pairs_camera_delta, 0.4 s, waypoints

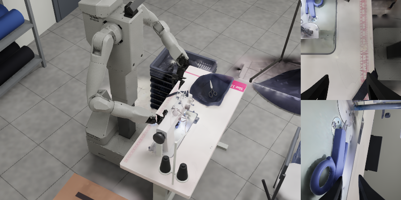R 204 175 2819, 93 18 33, 36 -68 -64, 22. L 201 -101 2923, -26 94 23, -88 -33 34, 50. Base. Camera 2166, 0 -70 -72

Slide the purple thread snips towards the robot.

R: position x=-30 y=-17 z=+16 rotation rx=+0.1 ry=-1.2 rz=+1.0 grip=+1 | L: grip=+1 | base forward=+0 left=+0 turn_left=+0.0
